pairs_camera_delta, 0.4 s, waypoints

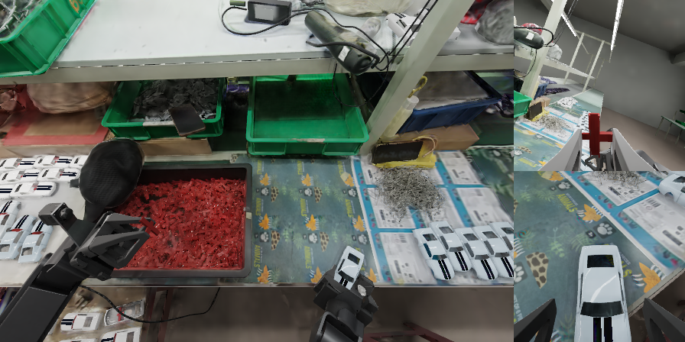R 220 262 513, 50 -31 81, 82 47 -32, 71. L -186 97 350, 90 -37 -23, 4 60 -80, 24. Camera 634, -4 -52 -85

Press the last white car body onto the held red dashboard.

R: position x=+0 y=+21 z=+26 rotation rx=-0.9 ry=-1.2 rz=-0.2 grip=+2 | L: position x=+0 y=+0 z=+0 grip=-14
